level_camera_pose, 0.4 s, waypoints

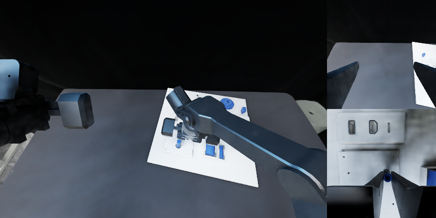R 84 493 227, 6 97 24, 98 -1 -22, 9. L -225 243 199, 4 60 80, 100 -1 -4, 86. Camera 537, -2 81 58, 100 2 0
R521623307506597524598499478009 L444561300504560580600499496086

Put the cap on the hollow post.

R521625307505597523598501478003
